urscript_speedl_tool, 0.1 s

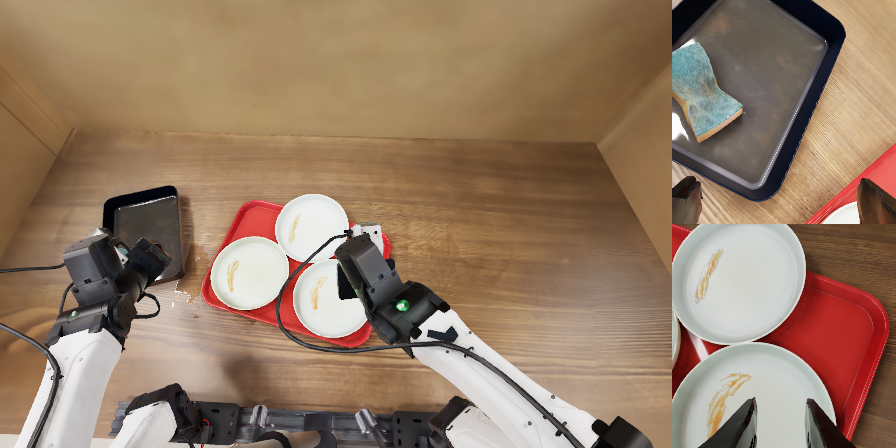R 36 640 266, -16 74 65, 99 8 15, 24. L -391 644 280, -26 68 69, 70 -36 62, 73. Camera 797, 0 87 49, 100 1 0

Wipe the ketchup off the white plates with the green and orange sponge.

speedl(in_tool([0.018, -0.105, 0.086, 0.15, -0.56, 0.11]), a=5) # right
rq_move(193) # right
speedl(in_tool([0.043, -0.039, 0.078, 0.48, -0.37, -0.25]), a=5) # left
rq_move(60) # left
